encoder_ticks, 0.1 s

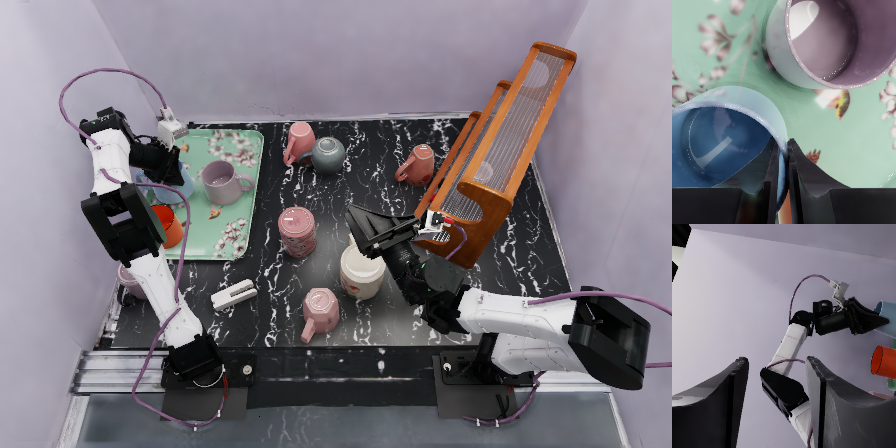R joints 63 66 24 60 35 79, 224 -13 302, 86 44 25, 24 8 -97, 45. L joints 25 132 124 -73 37 61, 456 428 104, 36 -51 -78, -67 -72 16, 7. Camera -179 20 953, 50 1 -86, 0 -100 -1
2767,2803,2324,2729,2444,2942,45,2328,3555,3465,1213,2471,2747,7

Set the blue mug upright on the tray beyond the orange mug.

2778,2810,2321,2677,2453,2938,45,2326,3548,3461,1216,2483,2766,0
